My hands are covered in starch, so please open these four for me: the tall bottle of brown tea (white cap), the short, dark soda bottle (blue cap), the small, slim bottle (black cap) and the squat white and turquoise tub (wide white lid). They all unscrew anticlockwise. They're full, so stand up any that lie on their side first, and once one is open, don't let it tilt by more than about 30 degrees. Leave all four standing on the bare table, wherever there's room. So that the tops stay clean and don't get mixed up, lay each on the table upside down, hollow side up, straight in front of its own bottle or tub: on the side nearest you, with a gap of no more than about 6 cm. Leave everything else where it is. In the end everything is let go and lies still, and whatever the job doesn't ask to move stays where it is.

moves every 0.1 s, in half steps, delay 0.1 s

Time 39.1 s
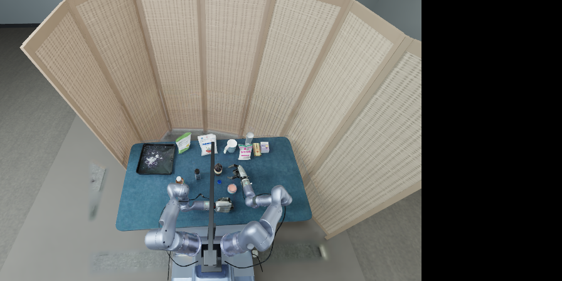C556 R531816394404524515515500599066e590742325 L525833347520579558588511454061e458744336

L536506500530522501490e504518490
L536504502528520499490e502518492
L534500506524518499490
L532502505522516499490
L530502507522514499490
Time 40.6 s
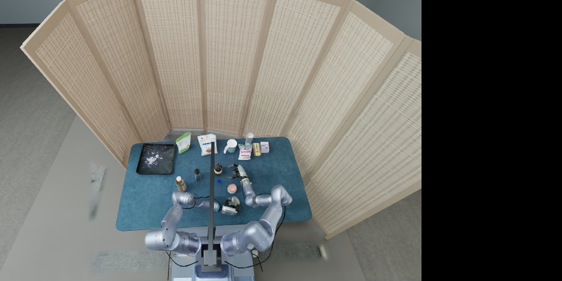C556 R530816394404524515515500599066e590742325 L540839348542549576571535439062e462756328

L502496504500500498526
L502496506502500498507
L500496502
hold
hold
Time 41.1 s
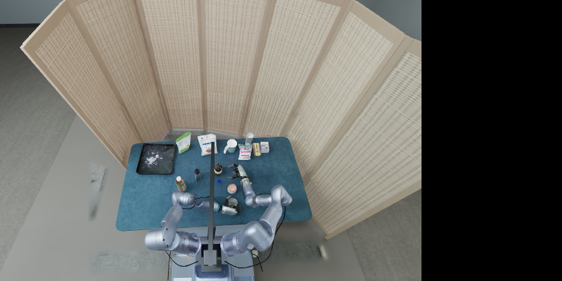C556 R530816394404524515515500599066e590742325 L540839347542549576571535438087e462756328

hold
hold
hold
hold
L490482500496496500500
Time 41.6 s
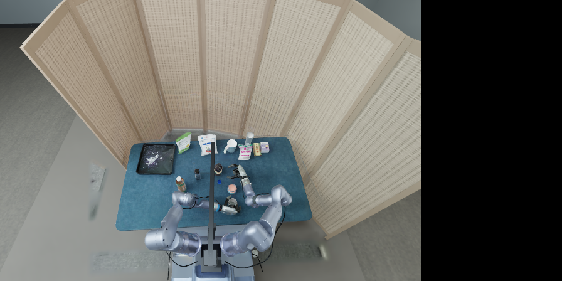C556 R530816394404524515515500599066e590742325 L540838348542549576571535439087e462755329

L478466499490494500500
L464454502486492499470
L454448506486492499470
L456454504486492499484
R487504487 L454456504486492497500e459454524
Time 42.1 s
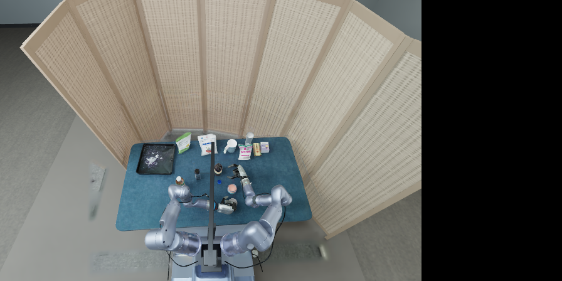C556 R530816394404524515515500599066e590742325 L532829347538557573575528440061e458745335

R473510477 L446456502484492499500e453454522
R463512468500502500500 L442452503484492499500
R479508481 L466470504492494498500
R471510479 L464472502490494500500
R459514472 L452464500484494499500
